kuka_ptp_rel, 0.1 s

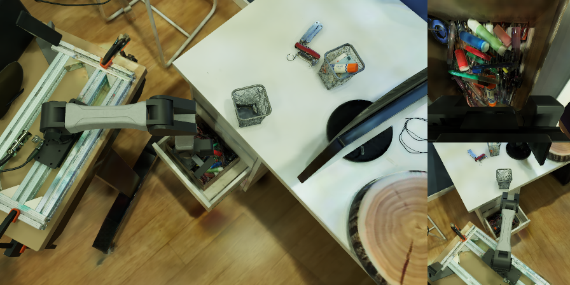R joints 29 184 89 7 -9 49, 235 199 -301, -5 16 -99, -34 -93 -13, 46. Camera 508 -100 1031, -12 26 -96, 90 43 0

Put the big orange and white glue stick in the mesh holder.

PTP_REL {A1 0.04, A2 0.65, A3 0.80, A4 -0.06, A5 0.02, A6 0.05}
GRIP(47.5)
